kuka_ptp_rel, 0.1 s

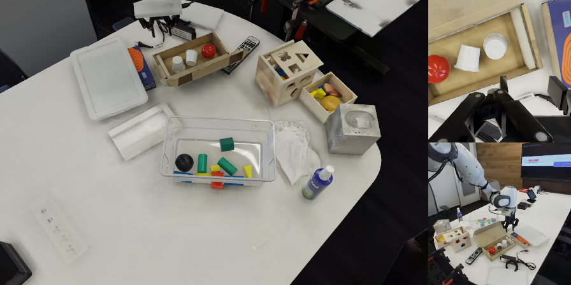R joints 10 48 -23 -100 28 143 94, 642 -131 163, 1 2 -100, 82 -57 0, 51. Camera 1058 588 941, -31 -34 -89, -74 67 0

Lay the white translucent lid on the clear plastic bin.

PTP_REL {A1 -1.21, A2 1.78, A3 0.16, A4 4.17, A5 -0.56, A6 -2.23, A7 -1.37}
GRIP(51.6)
